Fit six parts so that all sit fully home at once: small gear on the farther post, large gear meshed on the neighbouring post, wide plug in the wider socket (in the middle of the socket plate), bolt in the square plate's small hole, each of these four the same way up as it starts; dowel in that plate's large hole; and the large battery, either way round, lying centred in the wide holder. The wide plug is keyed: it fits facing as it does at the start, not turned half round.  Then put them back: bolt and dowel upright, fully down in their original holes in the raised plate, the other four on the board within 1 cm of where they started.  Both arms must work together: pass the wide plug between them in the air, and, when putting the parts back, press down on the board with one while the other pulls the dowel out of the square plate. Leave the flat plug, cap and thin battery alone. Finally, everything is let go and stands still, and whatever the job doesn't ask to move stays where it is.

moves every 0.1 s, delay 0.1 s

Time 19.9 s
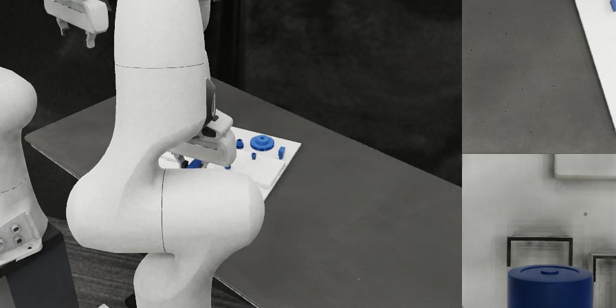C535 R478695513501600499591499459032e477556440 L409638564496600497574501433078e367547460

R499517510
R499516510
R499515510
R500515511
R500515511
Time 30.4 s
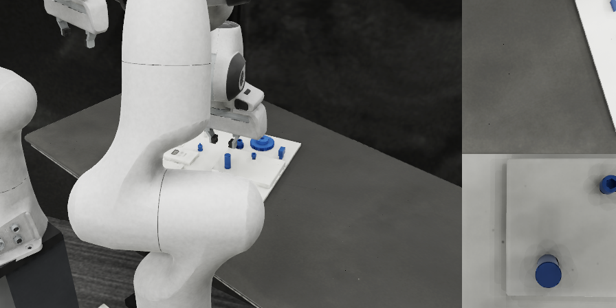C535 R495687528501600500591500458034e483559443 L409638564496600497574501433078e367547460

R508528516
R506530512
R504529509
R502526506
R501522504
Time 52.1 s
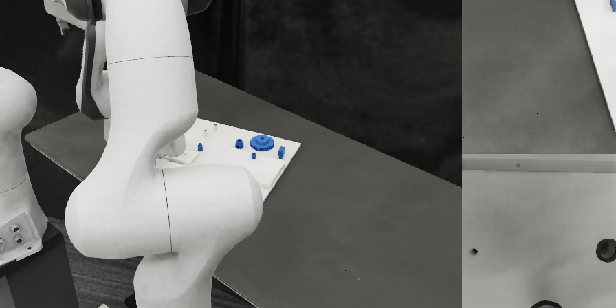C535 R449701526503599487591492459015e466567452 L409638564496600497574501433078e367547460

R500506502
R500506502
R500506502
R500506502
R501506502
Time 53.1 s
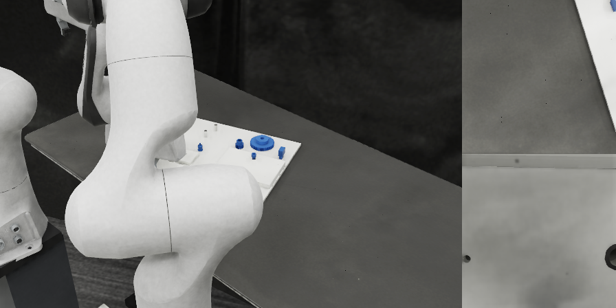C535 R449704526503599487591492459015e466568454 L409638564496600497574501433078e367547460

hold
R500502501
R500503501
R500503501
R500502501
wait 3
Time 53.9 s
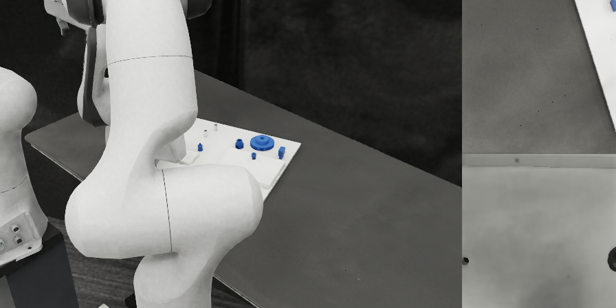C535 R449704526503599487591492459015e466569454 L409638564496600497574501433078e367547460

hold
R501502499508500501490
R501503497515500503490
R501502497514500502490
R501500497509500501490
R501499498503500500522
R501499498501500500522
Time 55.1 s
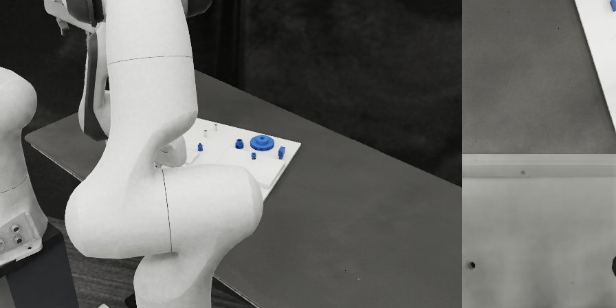C535 R449705526500600501591500458037e466567453 L409638564496600497574501433078e367547460

R501489496
R501477498
R501462498
R501448499
R515452500
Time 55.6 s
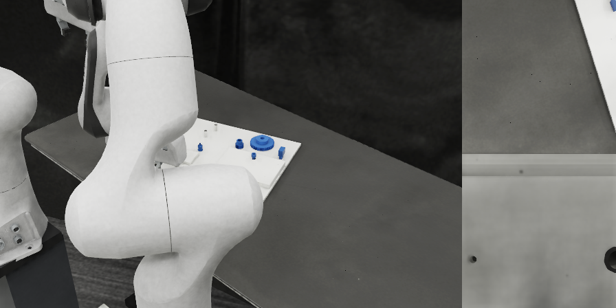C535 R449702526501600500591499458037e467566451 L409638564496600497574501433078e367547460

R530462500
R531476498
R539489499
R542495501
R541497502
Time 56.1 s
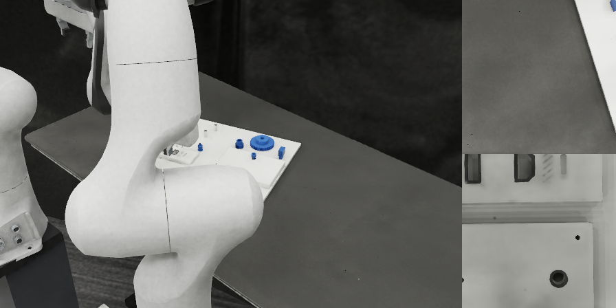C535 R458692528502600501590499457037e470560445 L409638564496600497574501433078e367547460

R544497504
R545497506
R541498506
R542498508
R543499510
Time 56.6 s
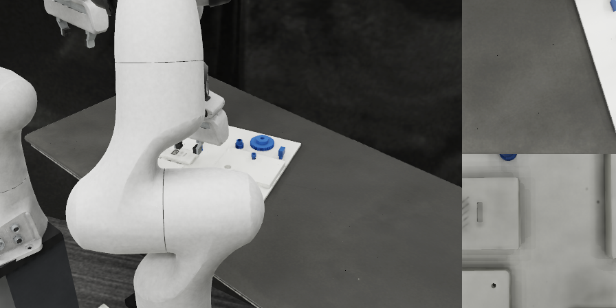C535 R477692529503600500590498457037e476560446 L409638564496600497574501433078e367547460

R539499511
R541500513
R542501514500498502500
R540502514500498503500
R538503514499499503500
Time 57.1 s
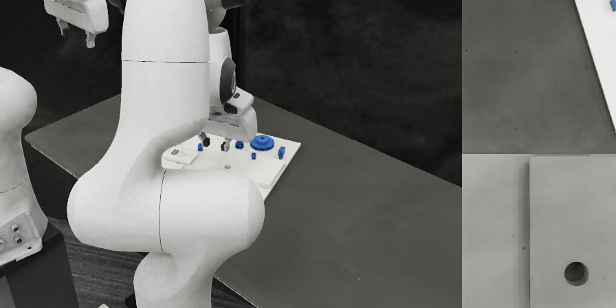C535 R492691531503600501590497457037e481561447 L409638564496600497574501433078e367547460

R533503513499499503500
R528502513499499503500
R523502512500499503500
R518501511500499504500
R512501509500499504500
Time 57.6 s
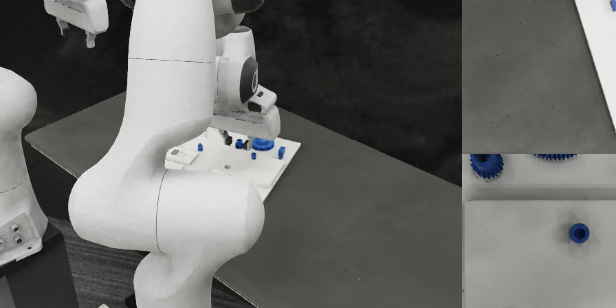C535 R504692534504600500590496457037e485563449 L409638564496600497574501433078e367547460

R510501508500499504495
R509501508500499504495
R509500508500499504500
R510500508500499504500
R510500508500499503500
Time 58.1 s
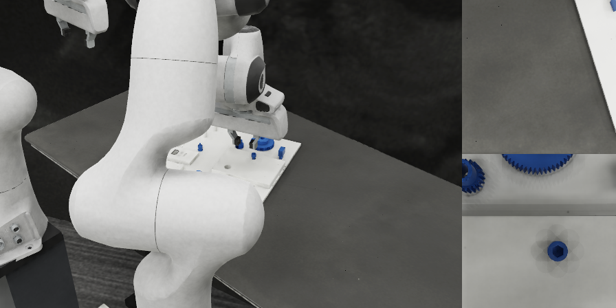C535 R508692535504600500590497457029e487564449 L409638564496600497574501433078e367547460

R509500508500499503500
R507501507500499503500
R504501506500499504500
R503500506500499504500
R502500505500499504500
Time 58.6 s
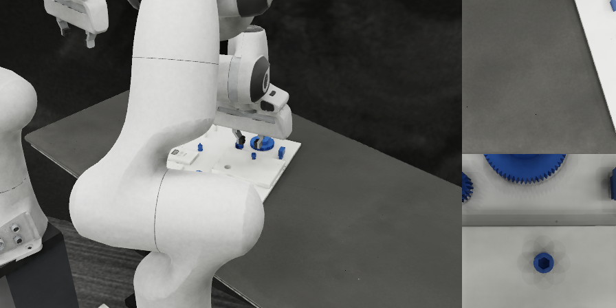C535 R510692535504600500590497457029e488565450 L409638564496600497574501433078e367547460

R501500506500499504500
R501500506500499504500
R501500505500499503500
R500500504
R499500502
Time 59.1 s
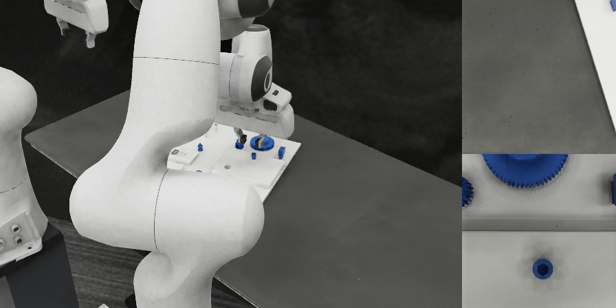C535 R511692536501600500591499458029e488565450 L409638564496600497574501433078e367547460

R498500501
R498500500
hold
hold
hold
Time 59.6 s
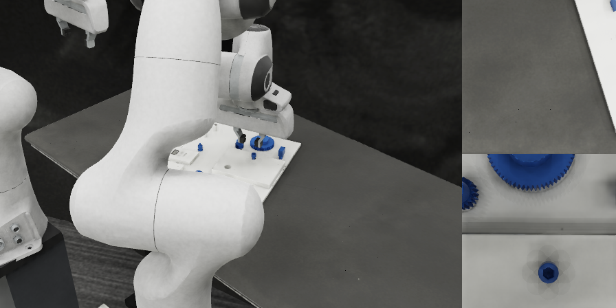C535 R510692537500600500591500458029e489566452 L409638564496600497574501433078e367547460

hold
R503506505
R506513511
R508520515
R508524516
R507522514
R504519511
R502516508
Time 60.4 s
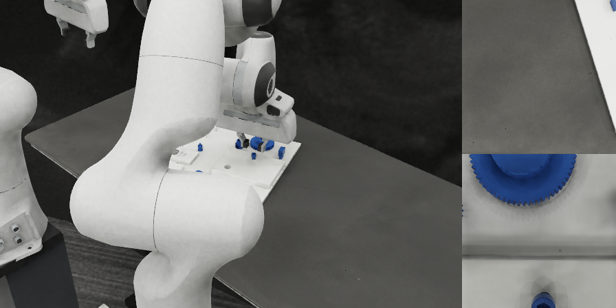C535 R513698540500600499591499458029e490570455 L409638564496600497574501433078e367547460

R500513506
R500509505
R500508504
R501508504
R501509504
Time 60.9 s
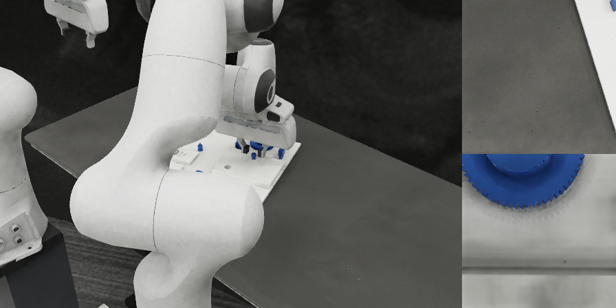C535 R513703541500600498591499458029e491574458 L409638564496600497574501433078e367547460

R501510504
R501508504
R501505504
R501502504
R501501504
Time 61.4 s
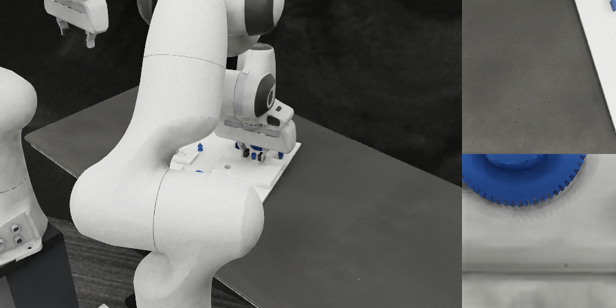C535 R513705541500600499591499458029e491575459 L409638564496600497574501433078e367547460

R500500503
hold
hold
hold
hold
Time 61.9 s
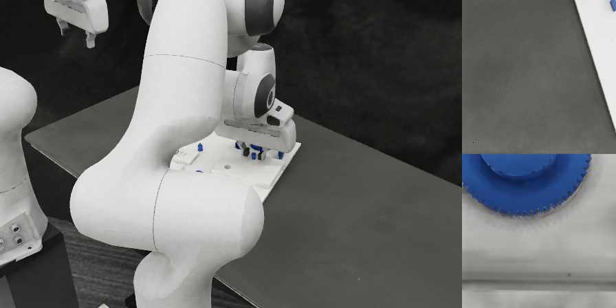C535 R513705542501600500591499458029e491575459 L409638564496600497574501433078e367547460

hold
R500500500500500500470
R500500500500500500470
R500500500500500500484
R500500500500500500489
R500500500500500500489
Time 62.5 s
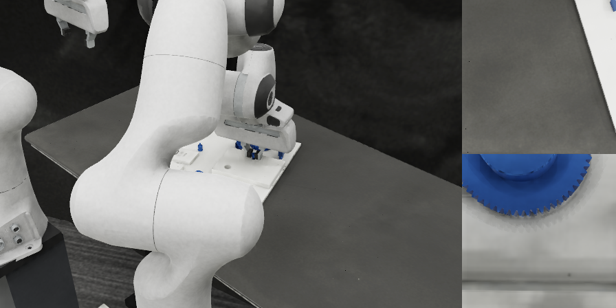C535 R513705542501600500591500458011e491575459 L409638564496600497574501433078e367547460

R500500500500500500489
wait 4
R500497499
R500493498
R500490498
R500486498
R500481498
R499476498
R499462498
R499450499
R485452495499500499490
R470460490498500499490
R467475485496500499490
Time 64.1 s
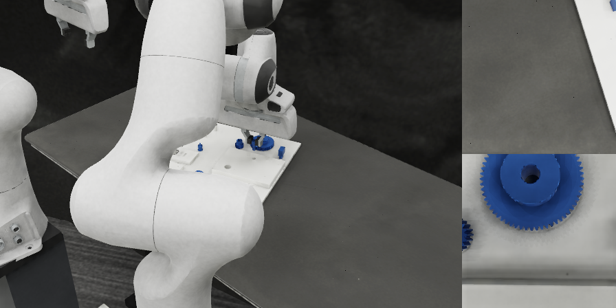C535 R512695544500600501591500459011e490571456 L409638564496600497574501433078e367547460

R458487480495501499490
R456493478494502498490
R457494478495502498490
R456493477495502497490
R456491477495502497490
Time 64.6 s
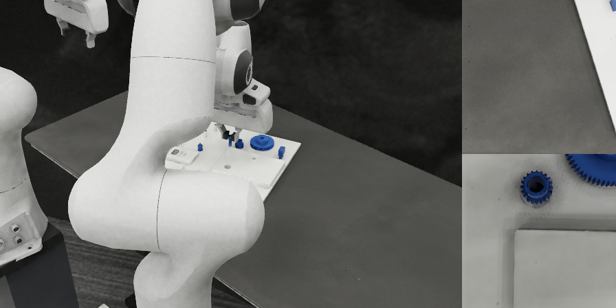C535 R495693541499600497592500460011e483567453 L409638564496600497574501433078e367547460

R459490477494502497490
R459489477494502497490
R458489477494502496490
R461489478495502496490
R463490478495501495490
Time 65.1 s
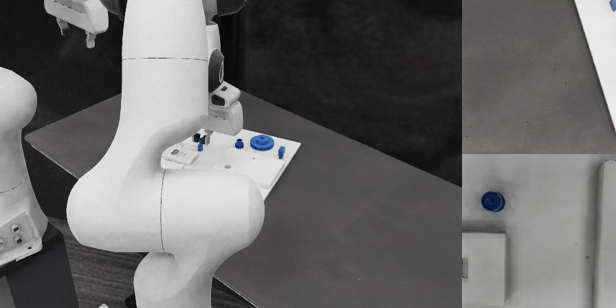C535 R479692538498600493592499460011e478565452 L409638564496600497574501433078e367547460

R469490479496501495490
R475490481496501495490
R481491482497501495490
R486491483497501495490
R493491485497502495490
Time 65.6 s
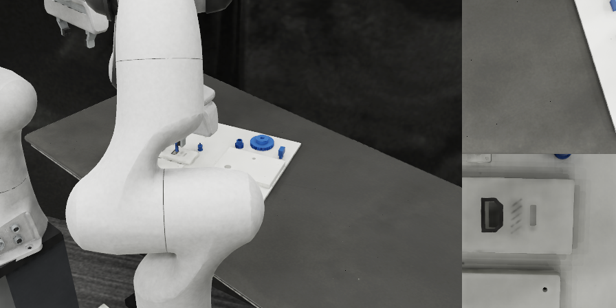C535 R466691535498599490592498460011e474565451 L409638564496600497574501433078e367547460

R495491485497502495490
R496491486498501495490
R495491486498501495490
R494491486498501495490
R494491486498501495490
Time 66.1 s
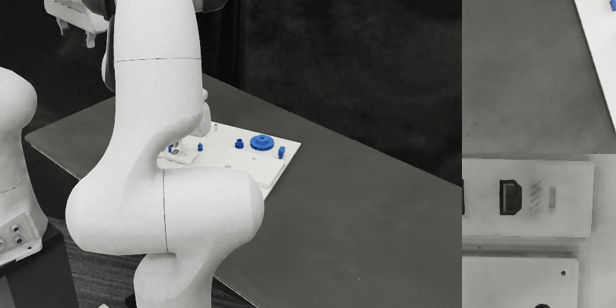C535 R462691534498599488592497460011e472564451 L409638564496600497574501433078e367547460

R494491486498501495490
R498491487498501495490
R501491488498502494490
R503492488498502494490
R504492489499501495490
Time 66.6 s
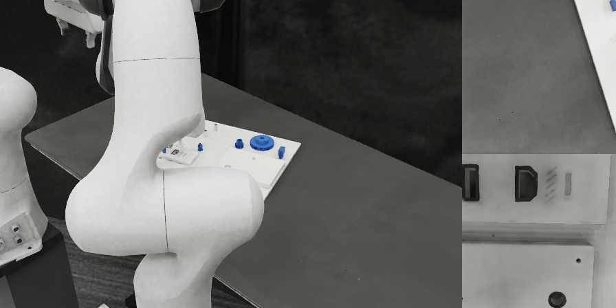C535 R459691533498599487592497460011e472564450 L409638564496600497574501433078e367547460

R505492489499501495490
R505492490499501495490
R504492490499501495490
R503494492499501496490
R502496495
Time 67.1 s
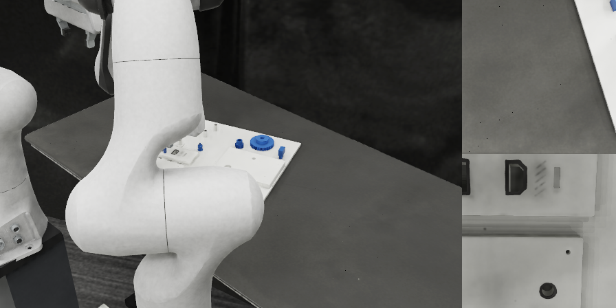C535 R460689531502599486591493459011e471563449 L409638564496600497574501433078e367547460

R502499498
R502501500
R502502502
R501502502
R500502502
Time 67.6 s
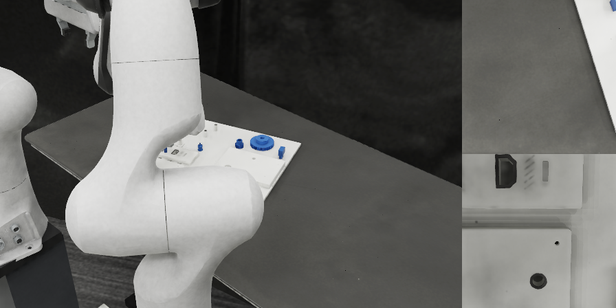C535 R461689530503599486591491459011e471562448 L409638564496600497574501433078e367547460

R499502502
R499502502
R499502502
R499502502
R500502502
R500502502
R500502502
R500502502
R500502502
R500501503
R500500503
R500500503
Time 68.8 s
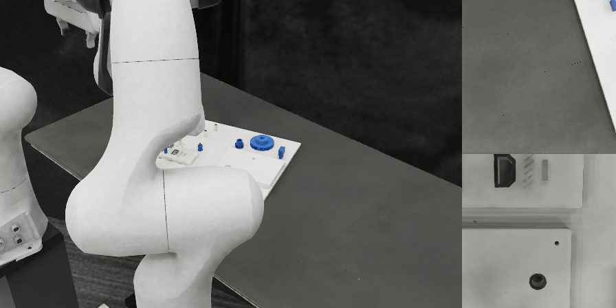C535 R460689530503599486591491459011e471562448 L409638564496600497574501433078e367547460

hold
hold
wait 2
R500505499
R500510500
R500515500
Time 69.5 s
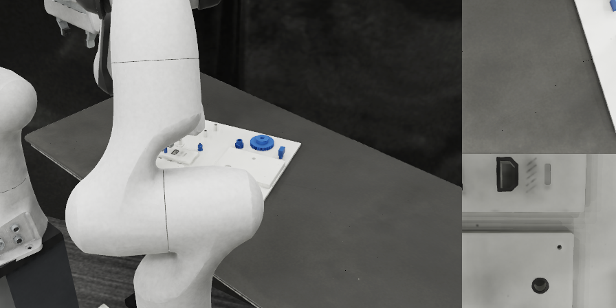C535 R460690531503599486591491459011e471563449 L409638564496600497574501433078e367547460

R500518501
R500519502
R500519503
R500516503
R500513503
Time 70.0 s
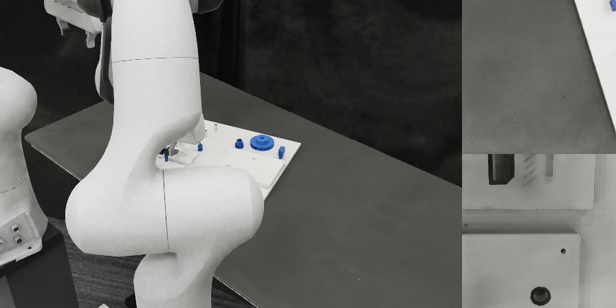C535 R460696530503599485591491459011e471565452 L409638564496600497574501433078e367547460

R500510503
R500508502
R500508502
R500508502
R500508502
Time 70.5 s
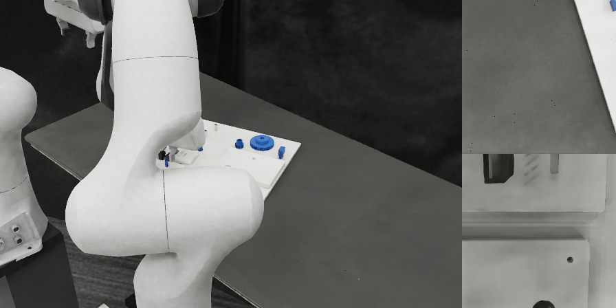C535 R460700531503599485591491459011e470568454 L409638564496600497574501433078e367547460

R500507502
R500506502
R500505502
R500505502
R500505502
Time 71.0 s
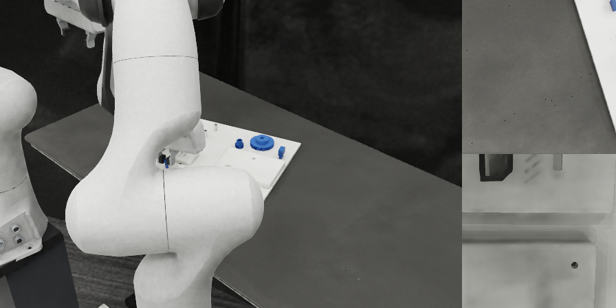C535 R460702531503599485591491459011e470569455 L409638564496600497574501433078e367547460

R500505502
R500506501
R500504501
R500503501
R500503501
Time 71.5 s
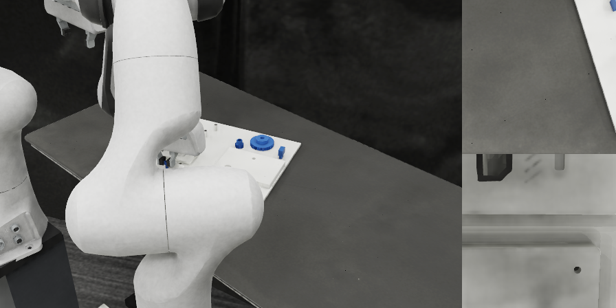C535 R460703531503599485591491459011e470570456 L409638564496600497574501433078e367547460

R500503501
R500503501
R500502501
hold
hold
hold
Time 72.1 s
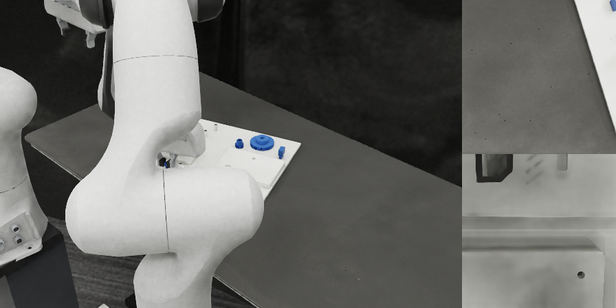C535 R460704531503599486591491459011e470570456 L409638564496600497574501433078e367547460

R500498500
R500498500
R500498500
R500498500
R500498500
R500498500
R500498500
R500498500
R500498500
R500498500
R500498500
R500498500
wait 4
R500500499505500501490
R500502498509500502490
R500503497512500502490
R501505496514500502490
R501504497510500502490
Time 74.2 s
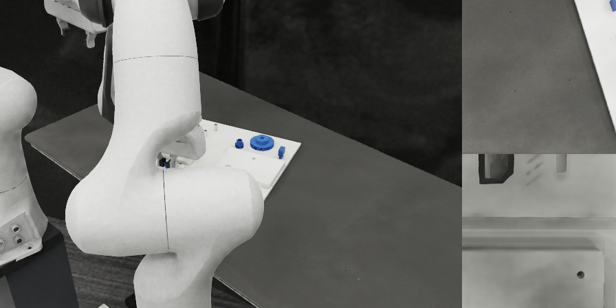C535 R460704531502600493591496458011e470569455 L409638564496600497574501433078e367547460

R500504497506500501490
R500503498502499500521
R500503498501500500521
R500503498500500500520
R501504496
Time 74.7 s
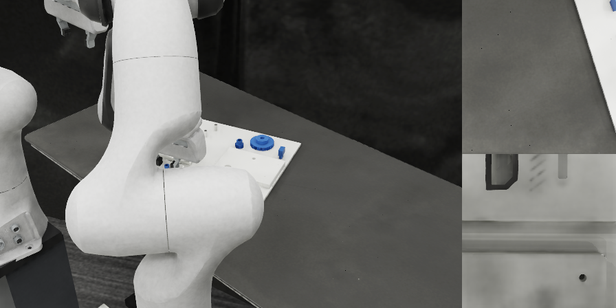C535 R460705531501600501591500458032e470568454 L409638564496600497574501433078e367547460

R501504495
R501504495
R501504496
R501492497
R500481499
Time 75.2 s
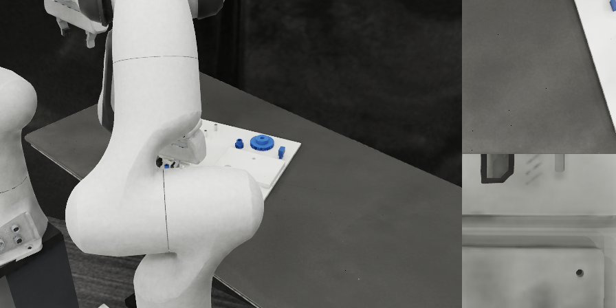C535 R460705530501600500591499458032e470568454 L409638564496600497574501433078e367547460

R507471504
R514463507
R527468513
R537477518
R539487520
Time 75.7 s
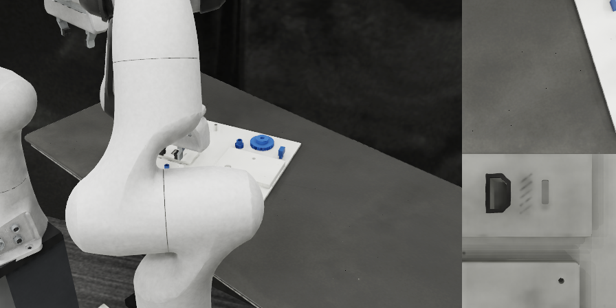C535 R464697532501600501591499458032e472565451 L409638564496600497574501433078e367547460

R540494524
R539497526
R535500527
R535502529
R537503531
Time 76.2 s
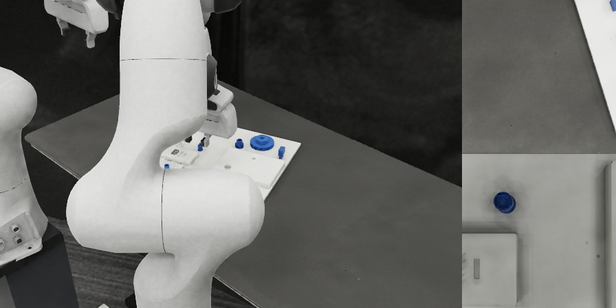C535 R481692539502600501591499458032e478565451 L409638564496600497574501433078e367547460

R534504530
R533503529
R528503527
R524503525
R519503522
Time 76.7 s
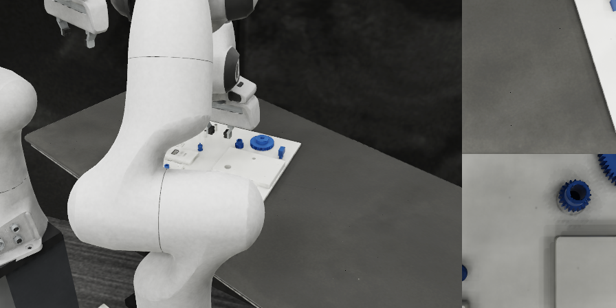C535 R493692546503600501591498458032e482568454 L409638564496600497574501433078e367547460

R516504519
R510504515
R508504513
R507503513
R508503513
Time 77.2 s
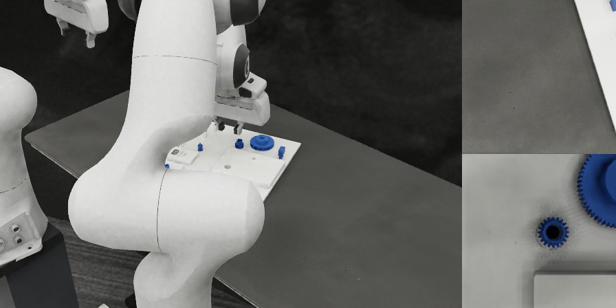C535 R498692550503600501591498458032e485571456 L409638564496600497574501433078e367547460

R509502513
R509503512
R508503512
R505503510
R503504509
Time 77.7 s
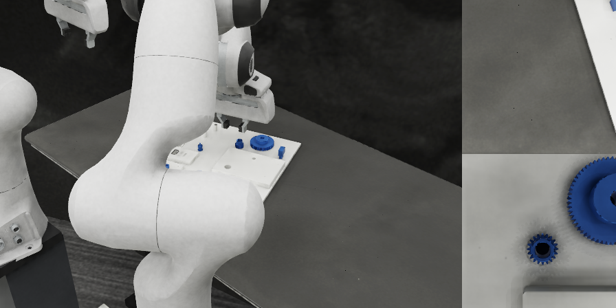C535 R501691552503600501591497458032e486572457 L409638564496600497574501433078e367547460

R501504508
R500503507
R500503507
R500503507
R500503507
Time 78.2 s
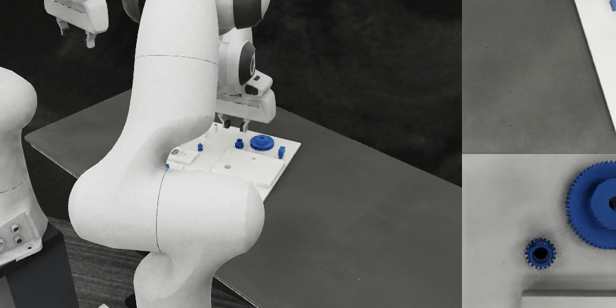C535 R502692553503600500591497458032e486572458 L409638564496600497574501433078e367547460

R500503505
R500502503
hold
hold
R498498499
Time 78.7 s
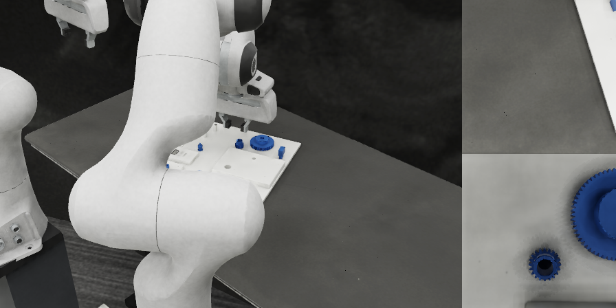C535 R502693554501600500591499458032e486574459 L409638564496600497574501433078e367547460

R499498499
R499498498
R499498498
R499498498
R499498498
R499498498
R499498498
R499498498
R499498498
R499498498
R499499498
R499500498
R500500498
R500500498
hold
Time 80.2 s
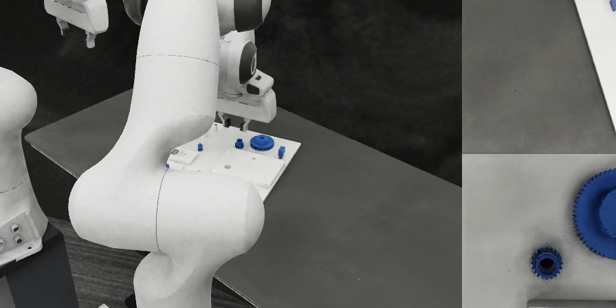C535 R502692554501600500591499458032e486574459 L409638564496600497574501433078e367547460

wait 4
R503508506
R506516512
R508523518
R509529522
R509529524
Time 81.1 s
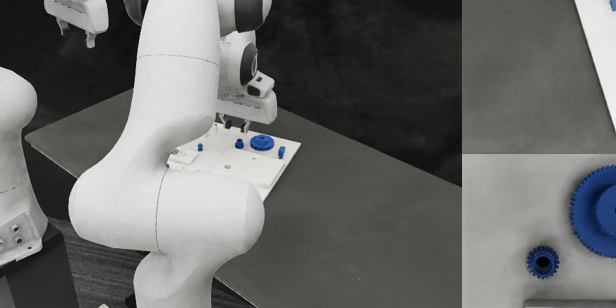C535 R502694554501600499591499458032e487575460 L409638564496600497574501433078e367547460

R507529522
R505526518
R503522515
R503518514
R502516513
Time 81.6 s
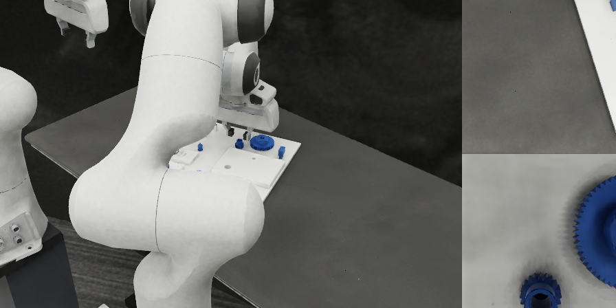C535 R504701557501600498591499458032e488581464 L409638564496600497574501433078e367547460

R502516512
R502517512
R502517512
R502515512
R502513512
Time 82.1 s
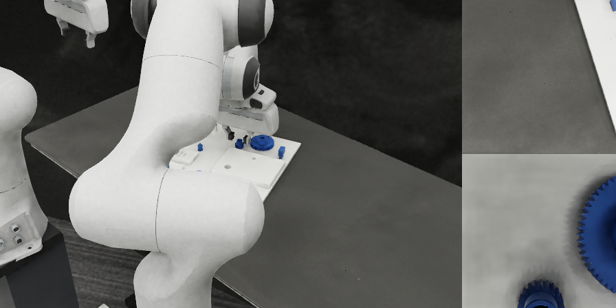C535 R504704557501600498591499458032e488582465 L409638564496600497574501433078e367547460

R502510512
R502509511
R502508511
R502508511
R502508510
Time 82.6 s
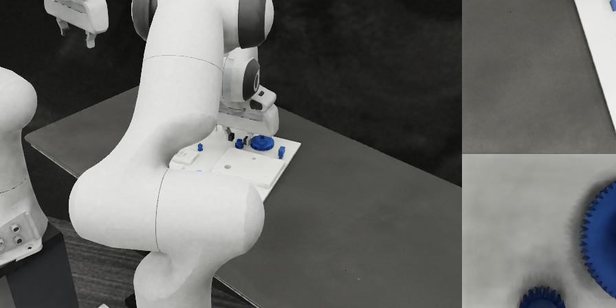C535 R504705558501600499591499458032e488584465 L409638564496600497574501433078e367547460

R501507507
R501504504
hold
hold
R499497499
